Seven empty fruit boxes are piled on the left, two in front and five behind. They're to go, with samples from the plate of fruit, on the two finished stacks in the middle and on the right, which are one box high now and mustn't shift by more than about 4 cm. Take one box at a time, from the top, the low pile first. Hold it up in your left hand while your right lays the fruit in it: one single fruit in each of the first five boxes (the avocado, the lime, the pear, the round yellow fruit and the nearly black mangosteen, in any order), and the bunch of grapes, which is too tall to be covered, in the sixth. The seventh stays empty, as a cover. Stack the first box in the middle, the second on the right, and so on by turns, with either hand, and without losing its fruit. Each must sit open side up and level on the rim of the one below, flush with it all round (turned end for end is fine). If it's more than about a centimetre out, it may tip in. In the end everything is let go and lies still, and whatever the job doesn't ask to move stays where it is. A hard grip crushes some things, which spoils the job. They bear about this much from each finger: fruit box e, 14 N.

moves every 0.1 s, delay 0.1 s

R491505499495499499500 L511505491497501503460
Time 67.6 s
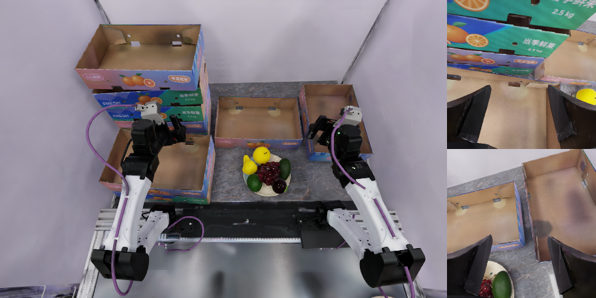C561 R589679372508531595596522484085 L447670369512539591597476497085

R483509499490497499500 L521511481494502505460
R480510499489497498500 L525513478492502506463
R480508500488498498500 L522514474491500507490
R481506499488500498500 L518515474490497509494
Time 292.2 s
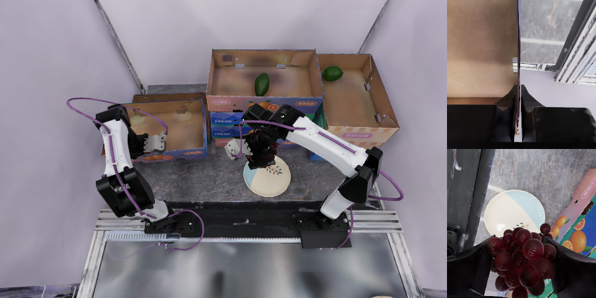C561 R521687344466594494467494594073 L408693349504600504509504400004

R482498513502523499490 L512503457502501497498
R482498513503522499490 L513505456501501496498
R482498513503522499490 L515505454500501498498
R482498513503522499490 L517506454500500499498
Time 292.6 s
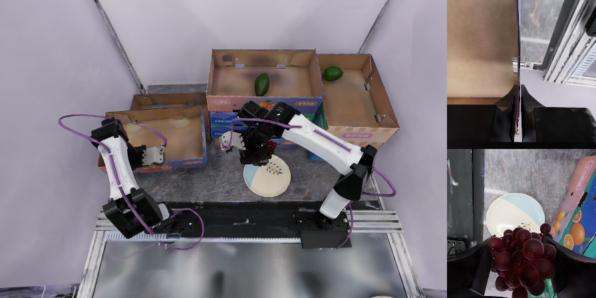C561 R518685346466594500485494599073 L409692336503600508511508401004

R482497514503522500490 L519508453499500500497
R481497514502524499490 L516512451496500502497
R482496514502526499490 L513517451494500504498
R485498511502522499490 L509517462493501503498
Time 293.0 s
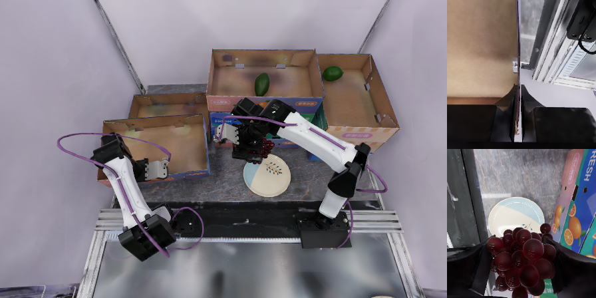C561 R514682349466594507503493600073 L413693324499599512512512401004

R486499510502523498490 L506522471490503503498
R487499510501524498490 L503526478488505503498
R483497513502526498490 L510531488488510501498
R482497513502528498490 L518529498490513499498
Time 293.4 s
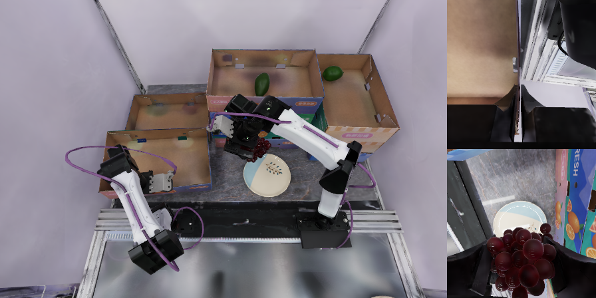C561 R510680351468594513522494597073 L415698314495600505510505401004

R487500510502524498490 L529519509496515496498
R491502507501519497490 L536514513499512494498
R496504505501513497490 L528510508500505494497
R496504505502509497490 L532509504500502493498
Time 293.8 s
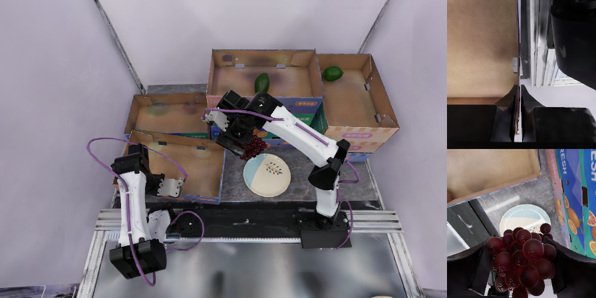C561 R507678353471594518540495592073 L423702317497600501488501401004

R496506504503507498490 L534509501499499492498
R495506504503506498490 L541509500499501493498
R494506505503505498490 L542508496499499493498
R494505505503505498490 L540508493498495495498
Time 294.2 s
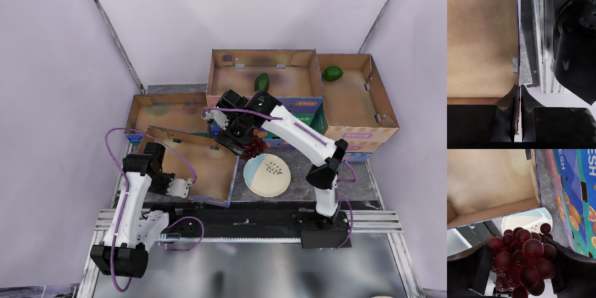C561 R508678354473594519544495590073 L433702319502600503479503402004

R494505505503504499490 L538508491498493496498
R496503504502503500490 L540507490498491497498
R497500504502502500490 L541507490498490497498
R497500503 L544506492498488498498
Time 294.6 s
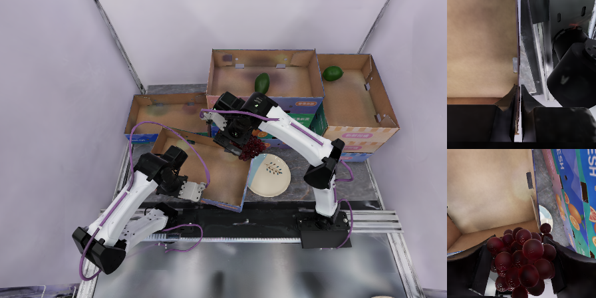C561 R507679354475595521547493588073 L445703317504600502474503403004

R497500503 L547505495499487498498
R498500502 L542502498501487497498
R498500502 L545500500503487496498
R498500502 L545498501503487495498
